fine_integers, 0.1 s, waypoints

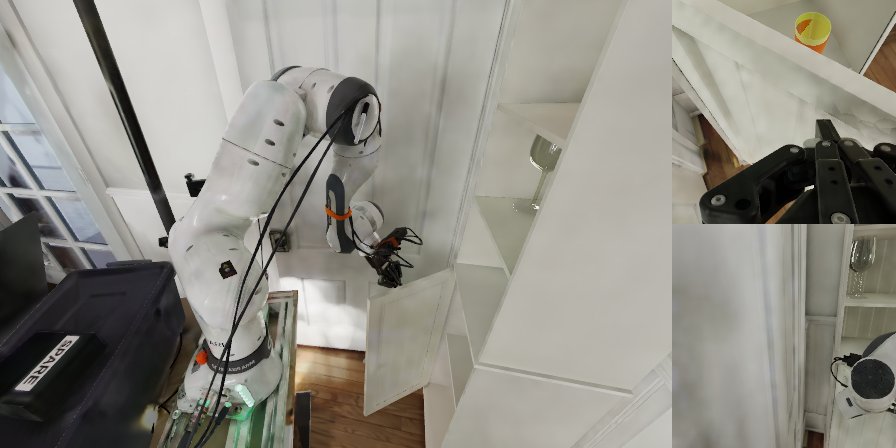R 430 260 -303, 54 -43 -73, -61 -79 2, 0. Camera 187 -360 355, 5 85 -53, 100 -8 -4
42977,25969,-30319,25602,-8702,10123,0

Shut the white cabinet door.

43672,21904,-29319,25600,-8736,10547,22
